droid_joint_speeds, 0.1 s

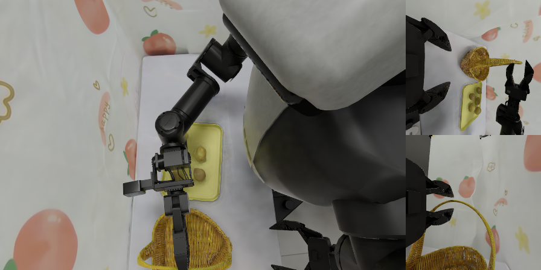R joints -20 -13 51 -95 -112 42 1, 261 261 278, -5 100 8, 1 8 -100, 36. L joints 96 19 2 -120 9 -35 5, 27 263 115, 80 -12 -58, -14 -99 1, 92. Camera 207 134 808, -3 -32 -95, -99 10 0

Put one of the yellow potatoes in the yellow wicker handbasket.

[0.03, 0.00, 0.00, -0.02, 0.00, -0.02, -0.01, 0.57, 0.00, 0.00, 0.00, 0.00, 0.00, 0.00, 0.00, 0.00]
